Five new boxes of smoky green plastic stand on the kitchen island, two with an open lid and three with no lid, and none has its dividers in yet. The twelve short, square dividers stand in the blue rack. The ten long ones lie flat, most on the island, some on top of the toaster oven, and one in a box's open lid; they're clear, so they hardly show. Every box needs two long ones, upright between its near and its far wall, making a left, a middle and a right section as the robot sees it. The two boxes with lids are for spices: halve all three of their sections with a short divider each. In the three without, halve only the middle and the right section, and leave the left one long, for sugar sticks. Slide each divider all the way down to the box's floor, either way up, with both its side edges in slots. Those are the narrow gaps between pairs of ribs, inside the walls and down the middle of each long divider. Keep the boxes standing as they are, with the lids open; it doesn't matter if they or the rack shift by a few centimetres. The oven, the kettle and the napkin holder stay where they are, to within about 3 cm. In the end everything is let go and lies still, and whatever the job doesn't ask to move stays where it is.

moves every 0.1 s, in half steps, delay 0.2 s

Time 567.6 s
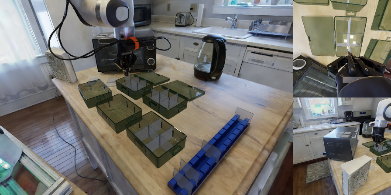C533 R472579426494600502427497432002e423451339

R499506497
R499508497
R498510499
R496510499
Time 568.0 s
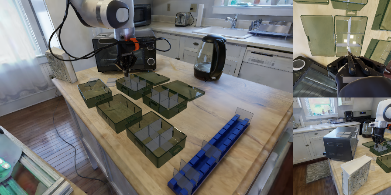C533 R472580426494600502427497432002e423452339

R496510499
R497510497
R499508497
R499506497
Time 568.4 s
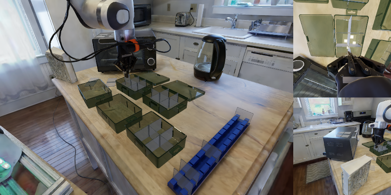C533 R472582426494600502427497432002e424452339

R499504497
hold
hold
hold
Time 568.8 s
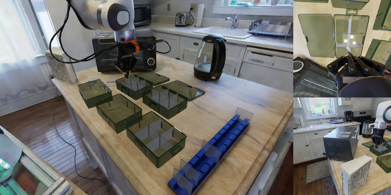C533 R472582426494600502427497432002e424453339

hold
R498506499
R499510497
R498514499
R498518499
R498520499
R500520500
R499516502
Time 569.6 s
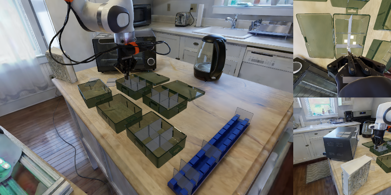C533 R472585426495600502427498432002e425453340

R499512502
R499506502502500501520
R501502503502500501520
R502500501500500500517
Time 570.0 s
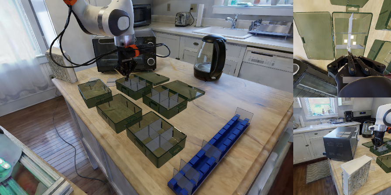C533 R471587426495600502427498432004e426454340

R502500501500500500508
hold
hold
hold
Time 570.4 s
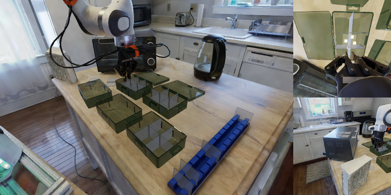C533 R472587426495600503427498432022e426454340

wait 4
R500488500
R500474500
R498438506500502500500
R497404510
R489368520499508502500
R483346526497510501500
R476336534497512501506
R471336537497514503506
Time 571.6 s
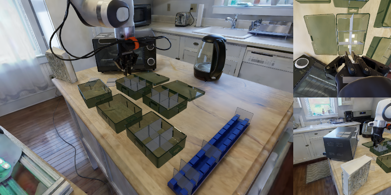C533 R473574431496600505424500435022e421451339

R468340542497516503507
R469346545497518503500
R463360562498522506506
R458370577498526506500
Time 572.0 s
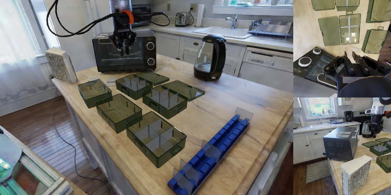C533 R471551438498600505420501441031e412446340

R455400586499528508509
R457426589499528508506
R463448589501528509500
R478474560499518508500
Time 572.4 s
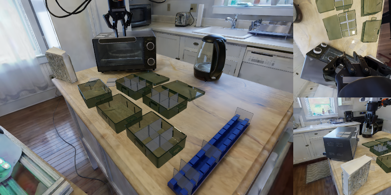C533 R465534450500600505412502452041e410445343

R484490564499518508506
R484498570498522508506
R477498585498526508500
R478498569498518508500
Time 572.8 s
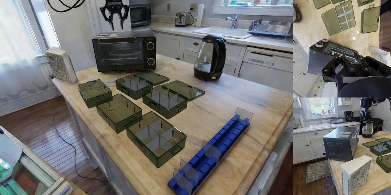C533 R462531461500600507407502463047e413449348

R477500570498520506507
R481500574498522506507e517544564
R479500584496526505500
R480498567496518505500
